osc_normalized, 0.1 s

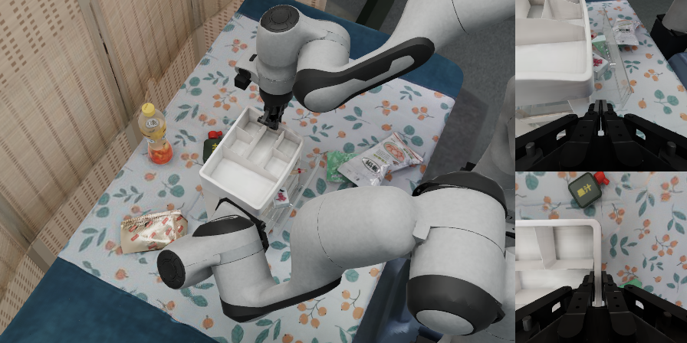R 528 -106 236, 1 0 -100, -12 -99 0, 8. L 472 129 174, -20 -69 -70, -97 26 2, 1. Camera 264 610 1327, 20 -46 -87, -92 -39 0

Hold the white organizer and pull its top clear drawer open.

[0.004, 0.001, 0.000, 0.000, 0.000, 0.000, 1.00, -0.018, -0.009, -0.001, 0.005, -0.005, 0.003, 1.00]
